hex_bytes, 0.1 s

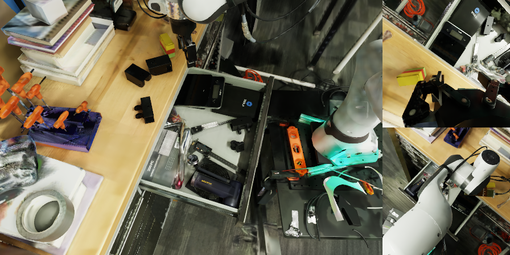R -17 605 622, 6 100 -2, 32 -3 -95, 85. Camera 1037, 0 86 51, 100 0 0

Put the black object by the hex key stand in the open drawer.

75E7887FB8197E97EA001
